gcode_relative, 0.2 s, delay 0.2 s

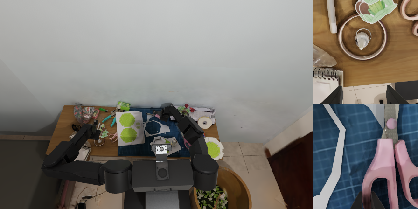R 574 -53 31, 21 21 -96, 96 -23 16, 9. L 363 463 116, 1 0 -100, -17 -99 0, 45. Camera -197 48 1354, 57 -4 -82, -4 -100 2

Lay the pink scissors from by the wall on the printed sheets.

T1 G91 G1 X-20.0 Y20.1 Z13.1 A0.3 B0.7 C1.6 S0.0
T2 G91 G1 X0.0 Y0.0 Z0.0 A0.0 B0.0 C0.0 S46.3
